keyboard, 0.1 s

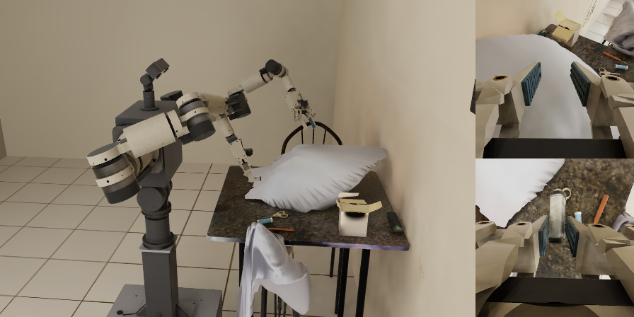R 51 700 1706, 41 91 10, 23 0 -97, 19. L 319 573 1989, 35 65 -68, -89 0 -46, 36. Camera 876, 0 34 94, 100 0 0

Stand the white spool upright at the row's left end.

R> a2 f4 w5 i2 j1 x19
